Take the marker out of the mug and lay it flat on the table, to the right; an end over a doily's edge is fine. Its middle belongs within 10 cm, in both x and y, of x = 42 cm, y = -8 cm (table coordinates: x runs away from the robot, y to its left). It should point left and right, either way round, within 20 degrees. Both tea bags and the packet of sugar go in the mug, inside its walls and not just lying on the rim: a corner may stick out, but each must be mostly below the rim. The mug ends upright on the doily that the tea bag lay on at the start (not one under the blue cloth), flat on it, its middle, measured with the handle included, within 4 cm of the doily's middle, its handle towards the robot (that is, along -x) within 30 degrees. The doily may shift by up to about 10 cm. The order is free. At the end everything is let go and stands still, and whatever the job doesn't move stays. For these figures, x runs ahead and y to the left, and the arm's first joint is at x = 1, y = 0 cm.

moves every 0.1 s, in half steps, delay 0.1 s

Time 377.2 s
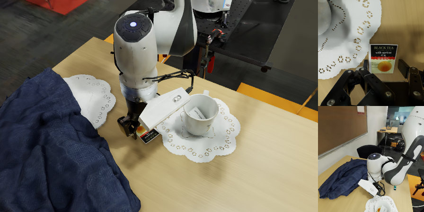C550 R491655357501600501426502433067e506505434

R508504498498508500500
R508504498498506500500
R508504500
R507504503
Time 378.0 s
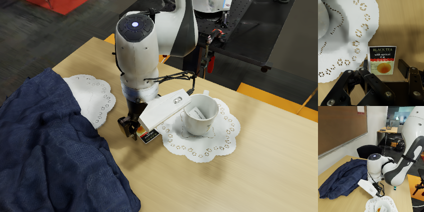C550 R491655356501600500424501435067e507505433

R505502505
R505502505
R505502505
R505498505502500500490
R505494505502500500490
R505492507502500500483
R503494507502500500490
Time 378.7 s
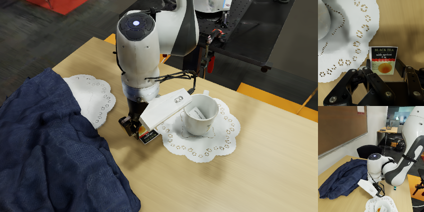C550 R492654356500600500424500435056e507505433

R501494506502502500481
R501494506502502500483
R501492506502500500467
R502492508502500500468
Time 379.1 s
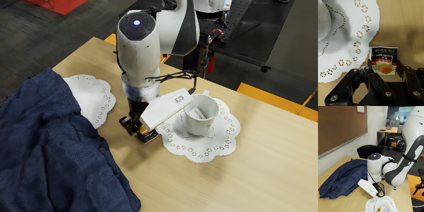C550 R492654356500600500424500435049e507504434

R500494508502500500474
R497496507502502500483
R500472508502502500493
R500444510
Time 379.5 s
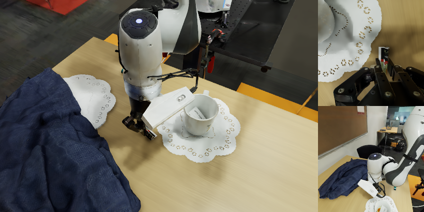C550 R493653356500600500424500435019e508503434

R512402512
R527362513
R540334519
R531364525
